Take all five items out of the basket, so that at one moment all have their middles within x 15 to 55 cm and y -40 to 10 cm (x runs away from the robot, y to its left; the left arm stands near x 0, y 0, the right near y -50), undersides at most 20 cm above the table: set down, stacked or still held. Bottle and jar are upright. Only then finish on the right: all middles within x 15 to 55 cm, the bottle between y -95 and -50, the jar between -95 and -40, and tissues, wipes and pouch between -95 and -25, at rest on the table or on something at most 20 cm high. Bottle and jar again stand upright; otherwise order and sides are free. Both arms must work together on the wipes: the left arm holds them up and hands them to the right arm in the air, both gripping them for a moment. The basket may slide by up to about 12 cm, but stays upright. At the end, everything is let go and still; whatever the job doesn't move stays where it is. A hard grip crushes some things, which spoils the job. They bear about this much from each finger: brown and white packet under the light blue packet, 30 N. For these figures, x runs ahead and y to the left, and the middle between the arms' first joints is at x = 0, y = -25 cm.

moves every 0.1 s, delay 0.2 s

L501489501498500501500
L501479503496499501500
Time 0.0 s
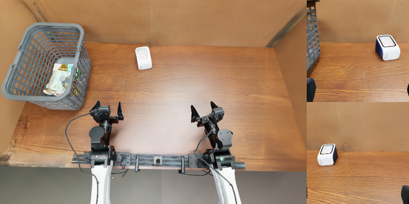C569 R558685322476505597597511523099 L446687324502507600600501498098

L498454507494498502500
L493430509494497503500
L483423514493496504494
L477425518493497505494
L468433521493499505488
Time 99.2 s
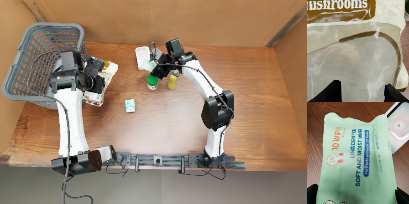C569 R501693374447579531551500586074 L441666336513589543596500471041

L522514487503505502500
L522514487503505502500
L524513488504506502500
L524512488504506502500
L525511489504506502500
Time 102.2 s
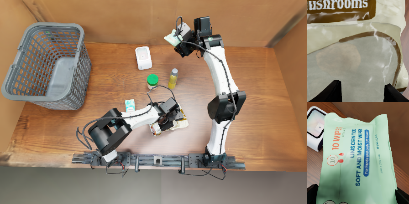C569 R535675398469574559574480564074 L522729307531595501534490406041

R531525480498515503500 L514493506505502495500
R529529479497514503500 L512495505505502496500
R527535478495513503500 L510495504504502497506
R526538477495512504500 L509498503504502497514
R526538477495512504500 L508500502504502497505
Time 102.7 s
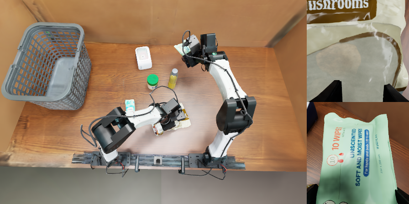C569 R546685392477574563584483551074 L524730308533594503532491406040

R525536476495511504500 L506502502503501498500
R523536477496510504500 L503504500506499500495
R521537477496510504500 L501506499510497502500
R520538476495509504500 L499508498513496505500
R519539476495508504500 L494506496513494507500
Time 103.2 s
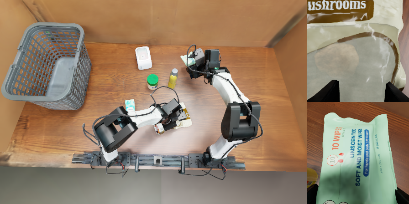C569 R556700382481576563591490540074 L527731310536593506531494405045

R519540476495508504500 L492504496514492508500
R517540476495507504500 L491503496514492508500
R514541477495506504500 L489502496516490510500
R513541478496506504500 L487502497519489511500
R511542480496505504500 L486503499515490509505
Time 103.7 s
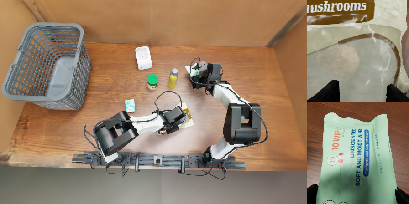C569 R562713374484577562595494532074 L529731309534592520534508406045

R510545481495504504500 L484505501510492507505
R506543484494503503500 L484505502506494506509
R504544485492502503500 L484505502504495506507
R502537487493502502500 L484505502504496506510
R502530489494501502500 L485504502504496505507
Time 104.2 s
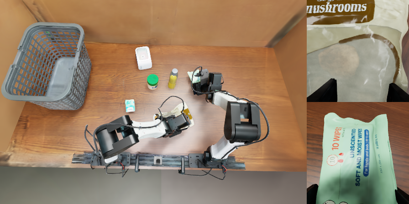C569 R566724369485575564596496527074 L530730308529589534539522410052

R501524490494501502500 L485496503504496505508
R501522490494501501500 L486489504504496505505
R501520490494501501500 L493481505505497501500
R501520491494501501521 L498476506505498499500
R501520491495501501521 L502474507505498498500
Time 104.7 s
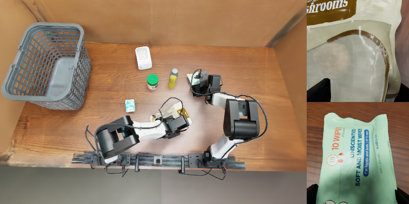C569 R566728368485576563596497527074 L527732306523591534538524411064

R502520491495501501512 L505471508506499496500
R502518491495501501500 L509468509506499494500
R501512493496501501500 L510465510506499493500
R500505497 L512462510507499493500
R500502498 L515461512507499492500
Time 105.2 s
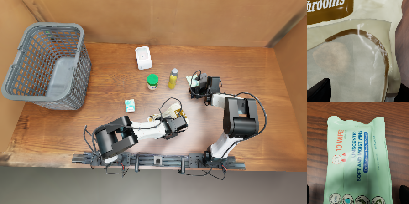C569 R566732366484578560597499526094 L523732305517593533537525411064

L518462513508499490500
L519462514508499489500
L519464513508499490500
L518464513508499490500
L518464513508499490500
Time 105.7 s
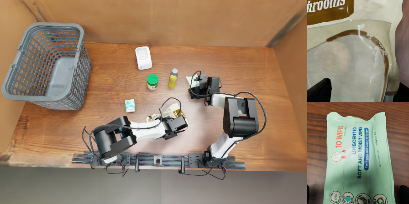C569 R566733366484579560597500526094 L521731305515594532537525410064

L518465513508499490500
L515469511507499491500
L509481507504499494500
L504492503502499498500
L502499500
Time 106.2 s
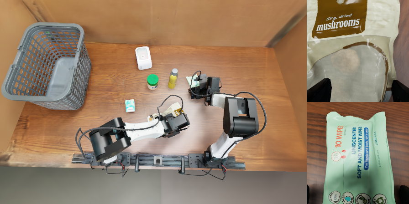C569 R566733366484579560597500526094 L525724307521591537539527412064

hold
hold
hold
R501489497 L499490497
R502479494 L497480495
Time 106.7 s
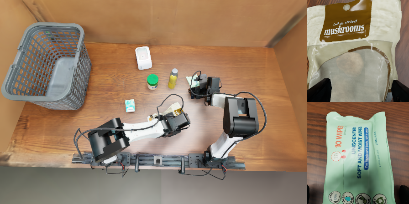C569 R566733366484579560597500526094 L526722308522589539540528413064

R502455496502499500496 L484467498499494497500
R502432502504498500500 L473459504500488495500
R499423516507497500492 L469470508499485494500
R497421531510495500492 L470485513499484495500
R495429531509494500492 L470499511498485497500
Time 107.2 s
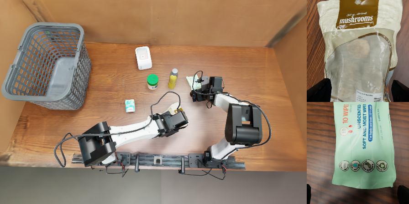C569 R567727358484585550597504525089 L520712308521589540546526415064

R493435527507494500492 L466508507496485500507
R491434527507494500492 L463511506495485500507
R489434527507494500492 L464511506496485500500
R483438525507494500492 L464512505496486499500
R478445522505494500492 L465512505495486499500
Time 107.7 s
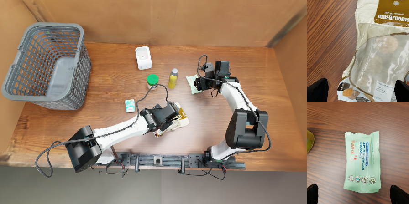C569 R566706365481585548596506528074 L511707314519588544564522427071

R473451519504494499492 L466513505495486499500
R465457514504496499494 L468512504495486499506
R461460510505498498500 L467514503494487498506
R460464507505500498500 L468513503494487498500
R459471505505502497500 L468514502494487498500
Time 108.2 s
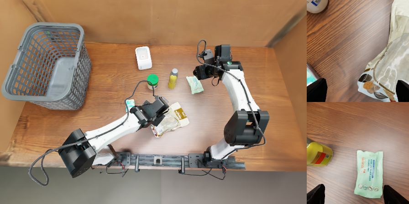C569 R558690370478585547594506533061 L499707320514588546579519441075

R459477503505503497500 L470514501494487497500
R459482500505504497500 L470514501494487497500
R464494503505505497500 L466514503493485496500
R468503506506505497500 L463514505493483495500
R481503509506505497500 L460515505493482494500
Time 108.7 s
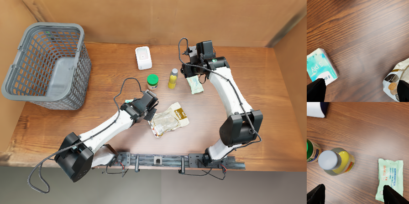C569 R541685369479586547594504535061 L487708325508588546590514458076

R492503504503504497500 L460515504493482494500
R498500503502503498500 L475514499494488495500
R498497503503502498500 L479515499494490495500
R497497502 L480517500494491495500
R496497502 L478519501494490496500
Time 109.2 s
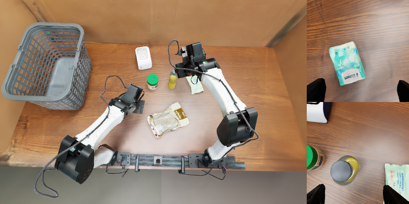C569 R535686371482585550595501532061 L473710331502590544598508481076

R496498501 L486519497494493497500
R498498500 L491524494493496498500
L493525494494497498500
L493527494493497498500
L494526493493498498500
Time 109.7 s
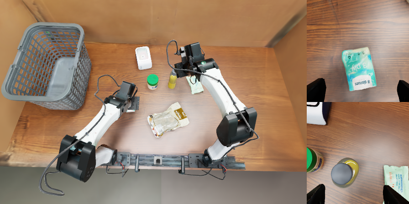C569 R535686371484584552595499531061 L467710334500589545600504492076

L494524493494498498500
L494524492494498498500
L495524492493498499500
L495523491493498499500
L497520491494499499500
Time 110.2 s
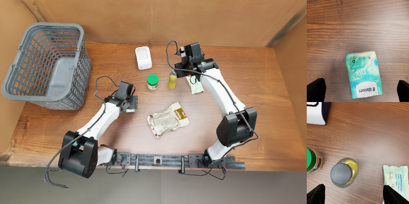C569 R535686371484584552595499531061 L464714336500590544600502496076

L498517490495500499500
L498517490494500499500
L498517489494500499500
L499516490494500499500
L500513492495501499500
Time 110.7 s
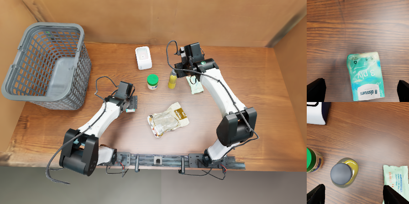C569 R535686371484584552595499531061 L463716336499590543600502497076

L500507495
L500503497
hold
hold
hold
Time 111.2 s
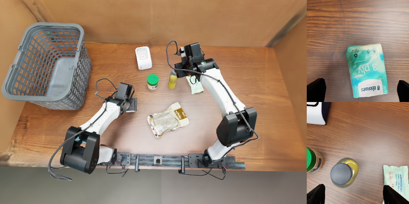C569 R535686371484584552595499531061 L463720334500592539600501497076

hold
R494500499500498501500
R488502498500497501500
R484513501500496500500 L501501500500497500500
R483526503499496500500 L503502500500493500500
R489531504498498499500 L504512502500490500500
R495532503496499498500 L504519505501488501500
R498529503495500498500 L503522505501488501500
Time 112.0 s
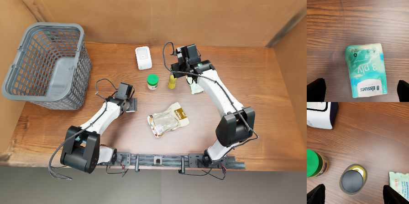C569 R530686372481582555594499534061 L463720334500592538600500499076

R499524503496500499500 L501519503500489502500
R498522503497500499500 L500513503501490502500
R499522503497500499500 L499510503501493502500
R499523503496500499500 L499509503502495501500
R499523502496500498500 L499508503501496501500
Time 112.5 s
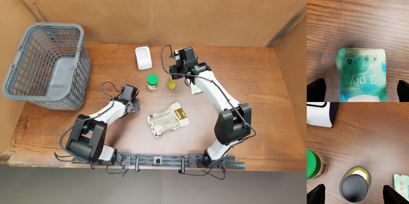C569 R529692373481582554594499535061 L465728335496593537600500510076

R499523502496500498500 L499508502501497502500
R499522502496500499500 L499508503501498502500
R499522502496500499500 L498507503
R500520502496500499500 L498505502
R501517501496500499500 L499502501
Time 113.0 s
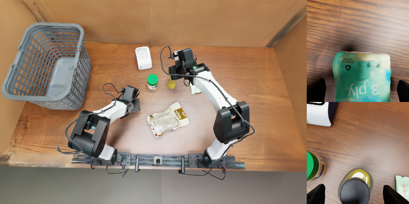C569 R528695374481582554594499535061 L465732336495593538599500513076

R500516501497500499494 L499500502501499501494
R500515501497500499494 L499499502501499501494
R501515500496500499489 L500499502501499501489
R501514500496500499489 L500499502501499501489
R501512500497500499489 L500499502501499501489
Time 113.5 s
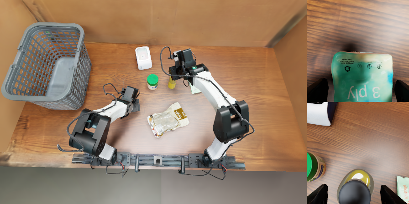C569 R528697374481582554594499535053 L465733336495593537599500513069

R501506500498500499489 L499499502501498501489
R501502500499500500489 L499499502501499501489
R501500500500500500489 L500499502501499501489
R501500500500500500489 L501499501501500500489
R501500500500500500489 L501499501501500500494
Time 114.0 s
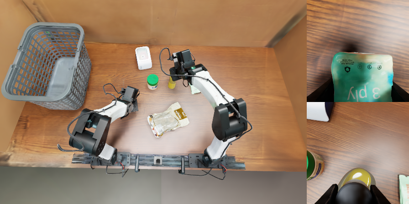C569 R528700374481583552594499535033 L464733336493592538599502514052

R501500500500500500494 L501499500500500500494
R501500500500500500494 L501500500500500500494
R501500500500500500494 L501500500500500500504
R500500500500500500504
hold
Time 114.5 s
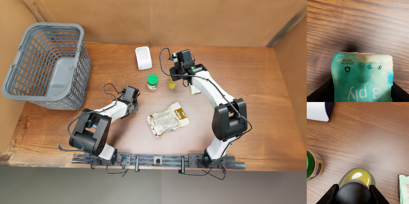C569 R528700374481583552594499535032 L465733336493592538599502514052

hold
R501489500 L501489500
R502478500 L502478500
R511459501500502500500 L517463503501503499500
R519441505503504501500 L533450508504505498500
R528438513508505503500 L545458514506506497500
R536441517512507503500 L546473514506505497500
R539449511511506502500 L542487509503504498500
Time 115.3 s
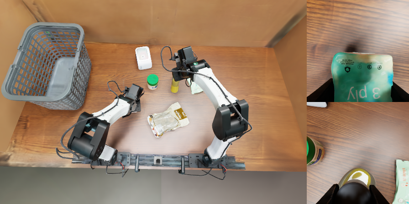C569 R532696371485589543594500533032 L471725334493594534600504509052

R540454507510505502500 L539498507500504499500
R540457506511505502500 L540501509500504499500
R540461505511505502500 L540501511501504499500
R541468502509504501500 L540499514501505499500
R542477499508504501500 L540497517501505499500
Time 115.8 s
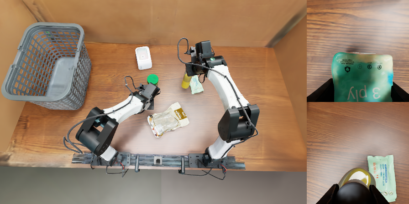C569 R548690373488588546597500524032 L487723336498593537600502500052

R542481498507504500500 L539496519501505499500
R541482499507504500500 L538495521501505499500
R541480500508503500500 L538494523501505500500
R540479500508503500500 L537493525502505500500
R540482500508503499500 L532495523502505499500
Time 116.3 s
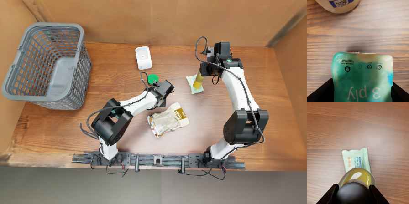C569 R568689372493587548599501514032 L506724342501593537600502491052

R539484500508503499500 L526497522502505500500
R538486500508502499500 L522500520501504500500
R537490500508502499500 L521509519501505501500
R533493501508501499500 L518516516501505501500
R522493500507500499500 L512514512501504501500
